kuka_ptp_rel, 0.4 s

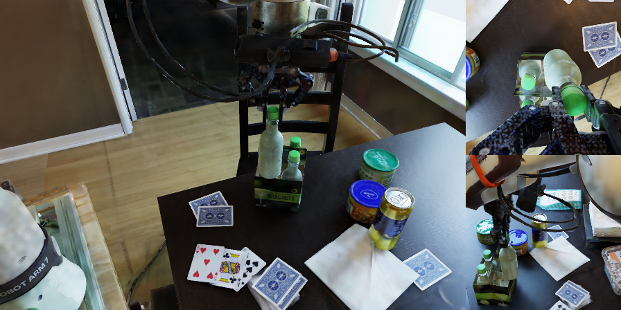R joints 2 -4 -1 -135 -1 131 -48, 487 9 277, -3 0 -100, -77 64 2, 25. Camera 162 -404 625, 37 66 -65, 85 -52 -4

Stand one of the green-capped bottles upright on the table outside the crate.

PTP_REL {A1 -2.90, A2 3.68, A3 -2.87, A4 -6.05, A5 0.36, A6 10.28, A7 -6.15}
GRIP(0.0)
